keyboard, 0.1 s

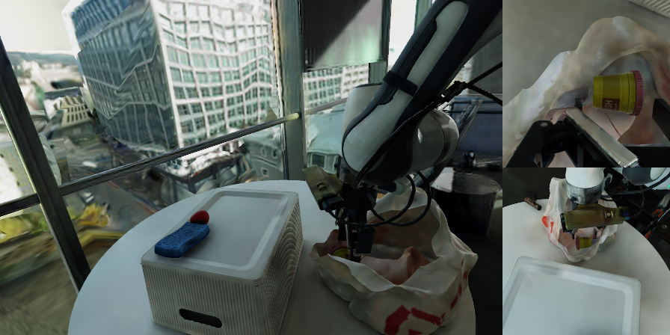R 173 388 490, -9 100 2, -1 -2 100, 68. Camera 498, -4 34 94, 99 11 0

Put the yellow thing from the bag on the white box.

> f4 x1
